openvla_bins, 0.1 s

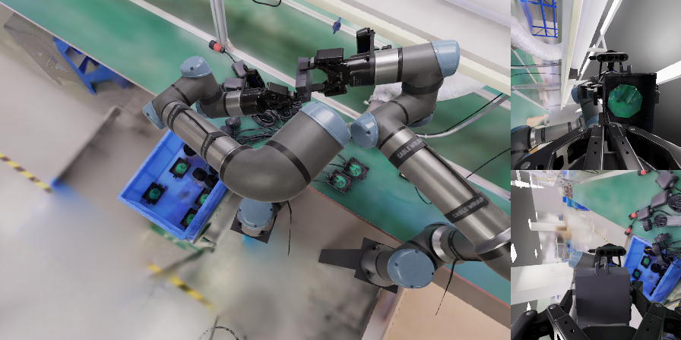R 125 -240 665, -92 0 40, 38 32 87, 88. L 125 -200 690, 92 0 -40, -37 -31 -87, 3. Camera 1239, 0 -30 -96

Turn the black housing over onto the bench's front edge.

128 128 128 128 128 128 243 128 128 128 128 128 128 1
